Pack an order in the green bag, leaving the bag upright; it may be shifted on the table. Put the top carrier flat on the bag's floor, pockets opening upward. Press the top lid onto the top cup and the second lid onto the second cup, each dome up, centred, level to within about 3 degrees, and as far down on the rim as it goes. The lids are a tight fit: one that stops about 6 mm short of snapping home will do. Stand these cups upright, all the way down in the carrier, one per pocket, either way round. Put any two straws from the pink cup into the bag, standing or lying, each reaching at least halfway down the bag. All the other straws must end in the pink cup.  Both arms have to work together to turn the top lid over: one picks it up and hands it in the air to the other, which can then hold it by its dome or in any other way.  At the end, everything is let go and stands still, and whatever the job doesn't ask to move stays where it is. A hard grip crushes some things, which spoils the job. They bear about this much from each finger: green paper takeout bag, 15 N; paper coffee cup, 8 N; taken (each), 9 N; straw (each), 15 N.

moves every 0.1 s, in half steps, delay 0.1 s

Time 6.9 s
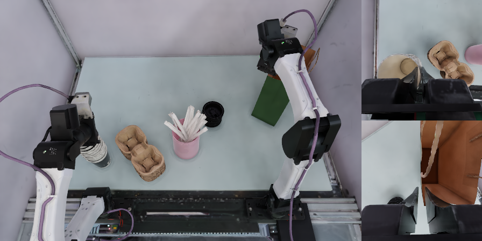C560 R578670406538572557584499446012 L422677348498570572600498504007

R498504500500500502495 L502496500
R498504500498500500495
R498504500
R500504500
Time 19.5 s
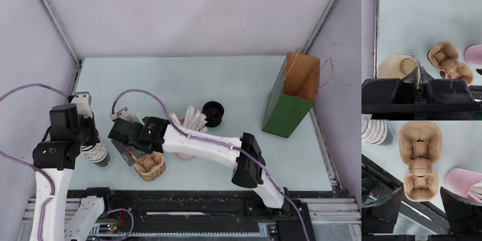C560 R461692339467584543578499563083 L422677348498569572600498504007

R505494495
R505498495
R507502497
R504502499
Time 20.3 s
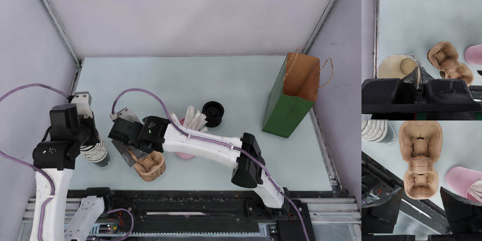C560 R461691338467585541577499563083 L422677348498569572600498504007

hold
R484518519498500500500
R471534535496502497500
R465546544495502497500
R475554544495502493500
R490548541495502493500
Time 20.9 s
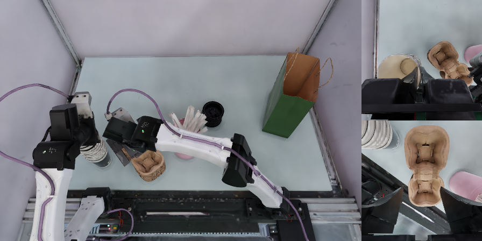C560 R455696340467585540578500563083 L422677348498569572600498504007

R495530536
R494518529498498498500
R495512526
R498514522
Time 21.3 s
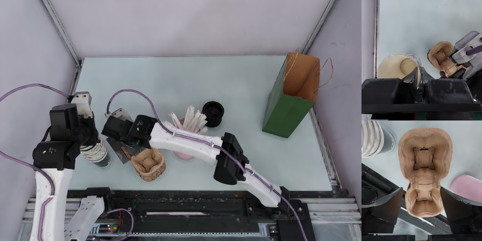C560 R453702344469587539578500562083 L422677348498569572600498504007

R504518519
R507520516
R507524516
R507530516
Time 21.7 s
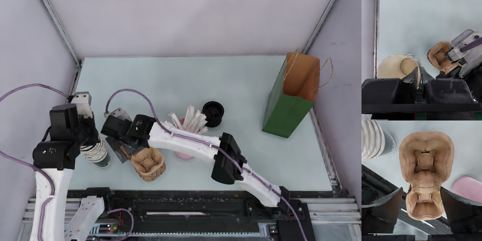C560 R453704344470587538578500562083 L422677348498569572600498504007

R505518517
R503516517
R503516515
R503516517500500500495
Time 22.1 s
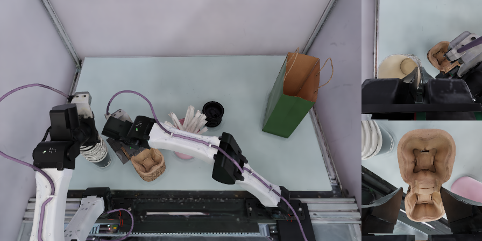C560 R453704345470587538578500563083 L422677348498569572600498504007

R503516517500500500495
R503516515500500500494
R502516513500500500494
R502516513500500500494
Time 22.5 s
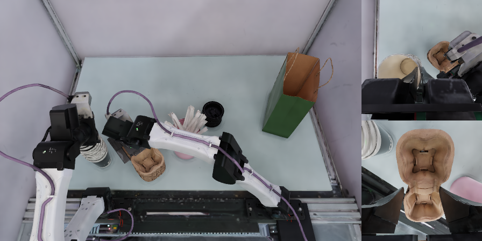C560 R453705345470587539578499563077 L422677348498569572600498504007

R500516512500500500494
R498516510498500502494
R498514510498500502494
R496514507498500502494
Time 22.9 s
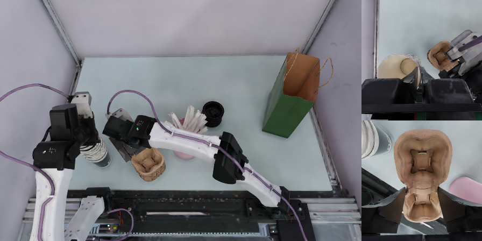C560 R454705346471587539578498562069 L422677348498569572600498504007

R496514507498500502494
R495516505498500502494
R495514505498500502494
R495514505498500502494
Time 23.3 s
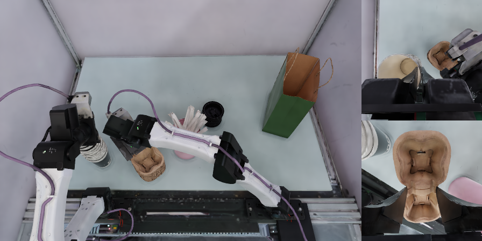C560 R454705346471587539578498563063 L422677348498569572600498504007

R497514505498500502495
R497516504
R497516505
R499516506
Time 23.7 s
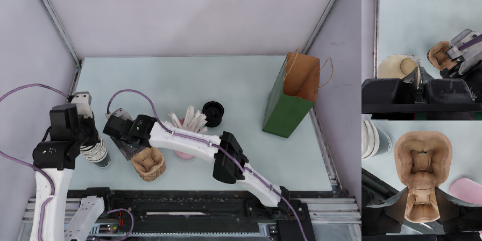C560 R454705346470587539578498563060 L422677348498569572600498504007

R499516506
R499514506
R499514506
R499516506
R499516506
R499516506
R499514506
R499514506
R499514506
R499516506
R499514506
R499516506
R499514506
R499514506
R499504506
R499492506
R499482506
R501474506
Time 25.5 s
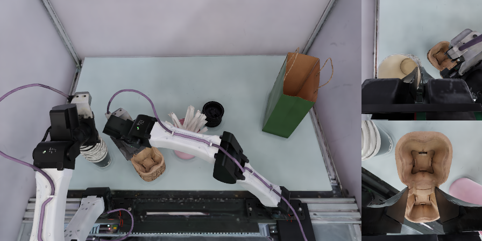C560 R453704346469587539577500563058 L422677348498569572600498504007

R507476504498502498526
R514478503499502496526
R516486503499502496519
R516492503
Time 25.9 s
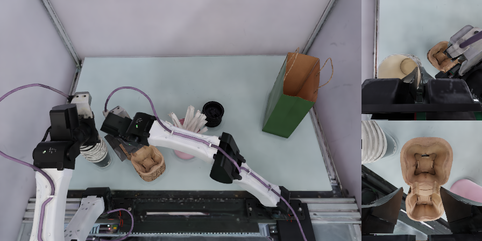C560 R452702346468587538577501564083 L422677348498569572600498504007

R515496505
R513496505
R511494504
R507494504
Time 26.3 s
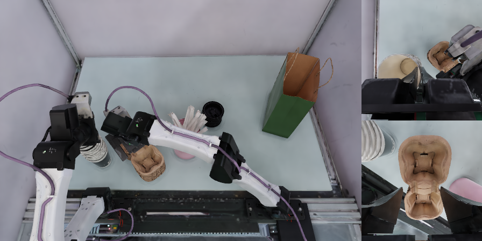C560 R453702346469587537577500563083 L422677348498569572600498504007

R502494502
hold
hold
hold
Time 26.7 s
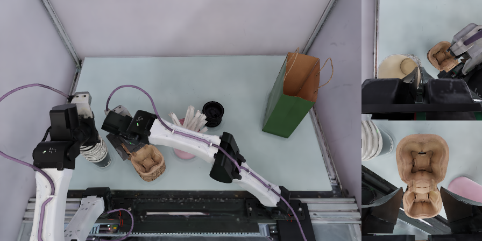C560 R454701346470588537578500563083 L422677348498569572600498504007

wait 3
R500508502
R501516504
R501522504
R501518506502498502500
R496504507503498507500
R493496507504498509500
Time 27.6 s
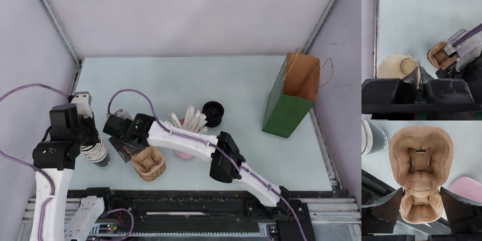C560 R455708346473589536578498563083 L422677348498569572600498504007

R493488507504498509500
R493482505504498511500
R495476503504498509500
R498474502504498509500
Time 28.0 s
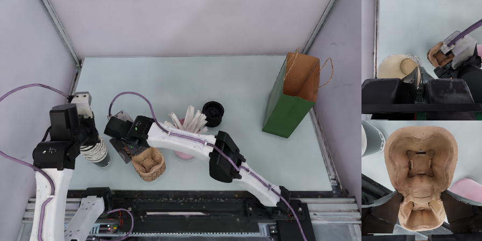C560 R454711347474589536578497563083 L422677348498569572600498504007

R496468499504498509495
R496466499504498509495
R498466500504498509495
R500466498503498507494
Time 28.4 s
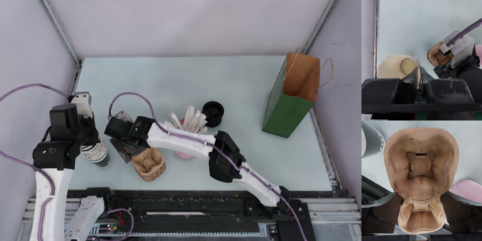C560 R454712347473589537578498563081 L422677348498569572600498504007

R500468498503498507495
R498472500503498507495
R498484498502498502507
hold
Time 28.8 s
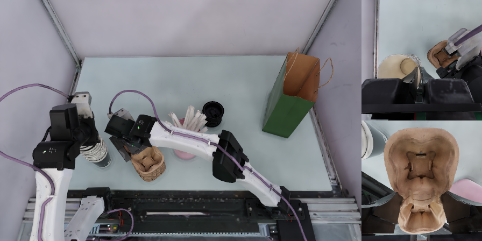C560 R454707347470588538578499563080 L422677348498569572600498504007

R498508500
R498510500
R498510500
R498508500
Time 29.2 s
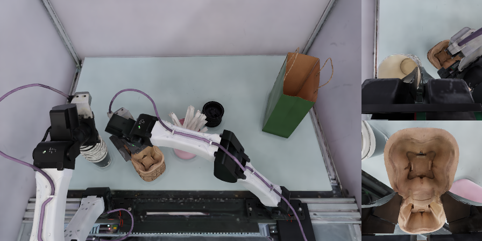C560 R454706347469587538578500563080 L422677348498569572600498504007

R498508500
R498508502
R498508500
R498510500
R500514498
R502514500
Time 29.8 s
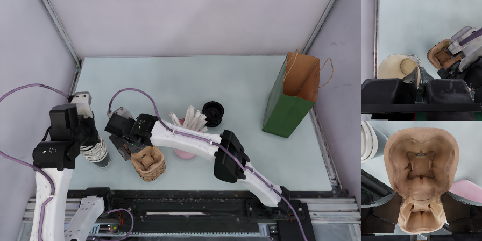C560 R454706348469587538577500563080 L422677348498569572600498504007

R502512500
R502506500
hold
hold
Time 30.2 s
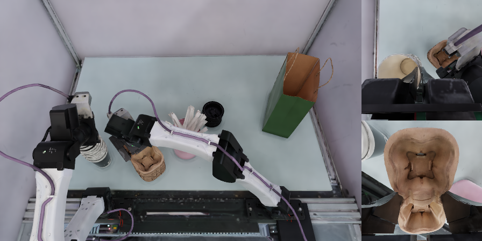C560 R454708348470587538577499563080 L422677348498569572600498504007

hold
hold
hold
hold
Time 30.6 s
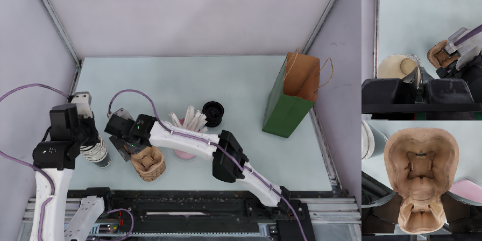C560 R454707348470588538577499563080 L422677348498569572600498504007

hold
hold
R500498500500500502514
hold
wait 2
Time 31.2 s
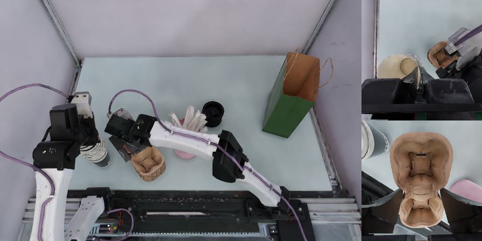C560 R454707347470588538577499563083 L422677348498569572600498504007

hold
hold
R501498496
R501494496
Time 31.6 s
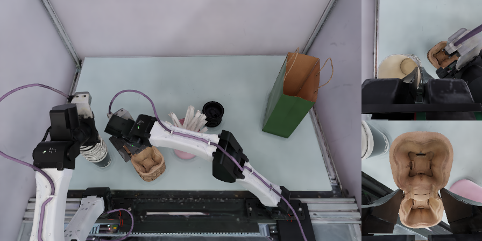C560 R454708347471588538577499563083 L422677348498569572600498504007

R501490496
R496484497
R496484499
R498482500
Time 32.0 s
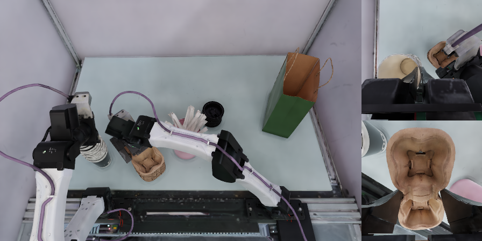C560 R455709347472588537577498563083 L422677348498569572600498504007

R498480500
R498482500
R498482500
R498486500
R498492500
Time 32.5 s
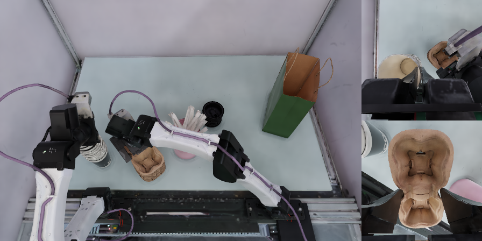C560 R454708347470588538577499563083 L422677348498569572600498504007

hold
R500506500
R500506500
R500506500
R500506500
R500504500
R500504500
R500504500
R500504500
R500504500
R500506498
R500506498
R500506498500500498495
R502506500500500498495
